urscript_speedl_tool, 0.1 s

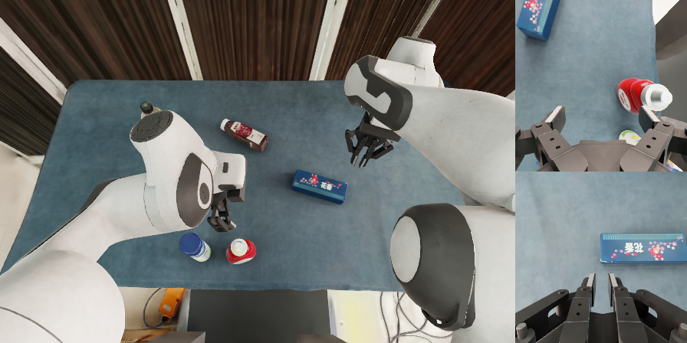R 288 743 349, -14 90 -42, -95 0 32, 16. L -59 673 190, 29 95 -11, -5 -10 -99, 85. Camera 863, 0 92 39, 100 0 0

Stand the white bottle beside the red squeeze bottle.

speedl(in_tool([0.000, 0.000, 0.000, 0.00, 0.00, 0.00]), a=5) # right
rq_move(207) # right
speedl(in_tool([-0.086, 0.077, -0.062, 0.12, -0.29, -0.18]), a=5) # left
rq_move(0) # left
